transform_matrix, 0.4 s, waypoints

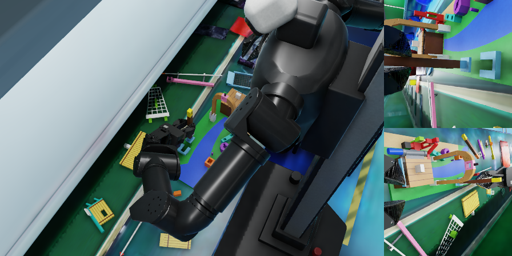R 234 -318 190, 25 78 -57, 95 -31 0, 22. L 299 39 138, -10 -86 -50, 99 -11 0, 14. Camera -68 731 1265, 26 -50 -83, -89 -46 0
right matrix: 0.175 0.952 0.251 0.234 0.547 -0.306 0.780 -0.318 0.819 0.001 -0.574 0.190; gripper: 0.022
left matrix: 0.052 0.994 -0.098 0.299 0.496 -0.111 -0.861 0.039 -0.867 -0.004 -0.499 0.138; gripper: 0.014

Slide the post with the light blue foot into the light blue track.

right matrix: 0.174 0.952 0.251 0.234 0.547 -0.305 0.779 -0.318 0.819 0.001 -0.574 0.190
left matrix: 0.057 0.993 -0.101 0.298 0.494 -0.117 -0.862 0.041 -0.868 -0.001 -0.497 0.131; gripper: 0.000
